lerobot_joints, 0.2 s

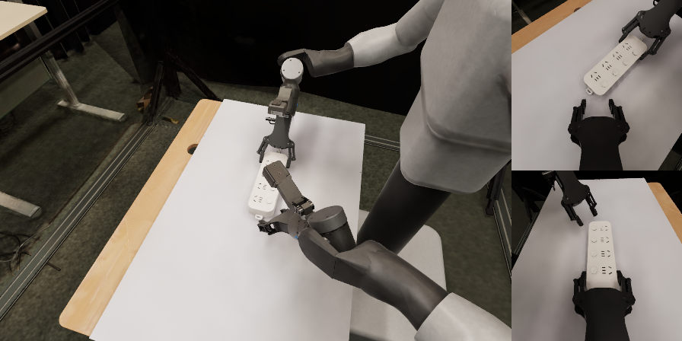R joints 20 33 -43 -83 3 9 60, 349 -33 46, -2 77 -64, 100 2 0, 72. L joints 20 52 23 -120 -29 35 -7, 307 151 53, 46 -45 -77, -70 -72 0, 56. Camera 244 521 693, 18 -61 -77, -96 -28 0
{"right_j1.pos": 19.6, "right_j2.pos": 32.7, "right_j3.pos": -42.6, "right_j4.pos": -83.1, "right_j5.pos": 2.7, "right_j6.pos": 9.1, "right_j7.pos": 59.7, "right_grip.pos": 99, "left_j1.pos": 20.2, "left_j2.pos": 51.6, "left_j3.pos": 23.5, "left_j4.pos": -120.1, "left_j5.pos": -28.8, "left_j6.pos": 35.5, "left_j7.pos": -6.9, "left_grip.pos": 77}

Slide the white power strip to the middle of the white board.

{"right_j1.pos": 20.0, "right_j2.pos": 34.1, "right_j3.pos": -43.3, "right_j4.pos": -82.6, "right_j5.pos": 3.7, "right_j6.pos": 8.1, "right_j7.pos": 59.2, "right_grip.pos": 100, "left_j1.pos": 19.7, "left_j2.pos": 50.9, "left_j3.pos": 24.0, "left_j4.pos": -120.3, "left_j5.pos": -28.6, "left_j6.pos": 35.8, "left_j7.pos": -6.7, "left_grip.pos": 79}
